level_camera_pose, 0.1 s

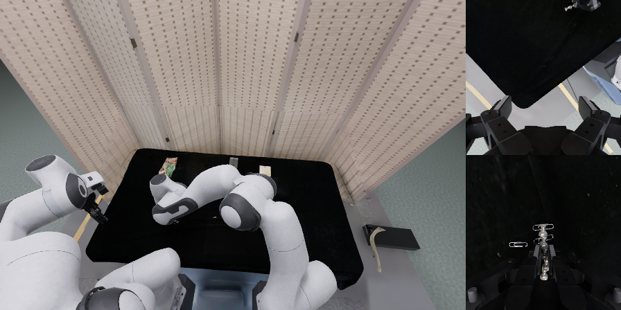R -314 1018 405, -3 99 -14, -23 -14 -96, 10. L -526 752 322, -1 100 -1, 73 0 -68, 85. Camera 1067, 2 76 65, 100 -2 0
R422755351497599486477486404010 L369688330499600499573500432085

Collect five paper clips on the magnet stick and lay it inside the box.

R421754352496599486475486404000 L369688330499600499574500432085
